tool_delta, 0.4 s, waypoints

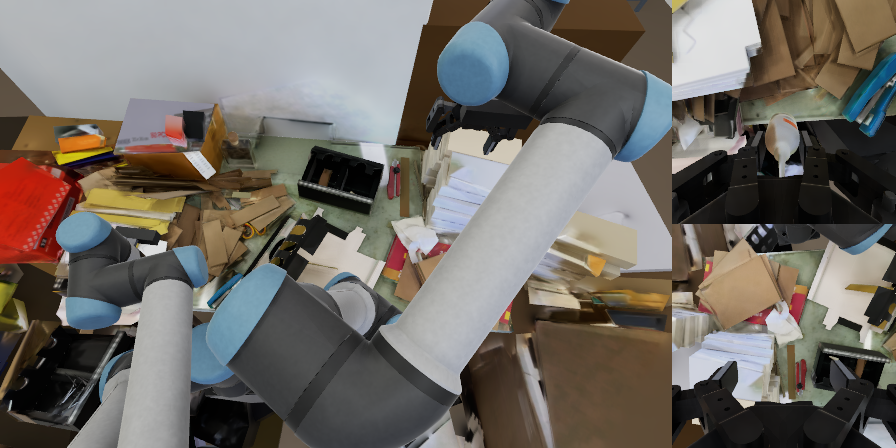R 234 500 432, 0 100 0, -99 0 13, 85. L -435 835 276, 0 100 -1, 99 0 -12, 32. Camera 962, 1 88 47, 100 -1 0

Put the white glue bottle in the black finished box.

R500500500500500500501 L590606459501501505468
